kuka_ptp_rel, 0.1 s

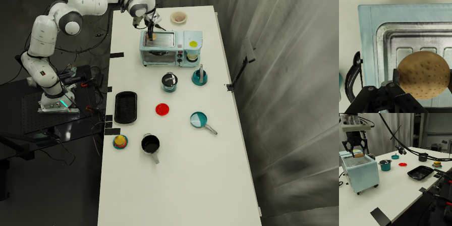R joints 25 37 -11 -80 7 117 33, 689 217 242, -1 0 -100, 32 95 0, 61. Camera 474 -960 1403, 12 43 -89, 96 -29 -1

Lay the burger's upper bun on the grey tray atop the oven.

PTP_REL {A1 -0.04, A2 0.45, A3 0.03, A4 0.16, A5 0.06, A6 0.28, A7 -0.02}
GRIP(20.8)
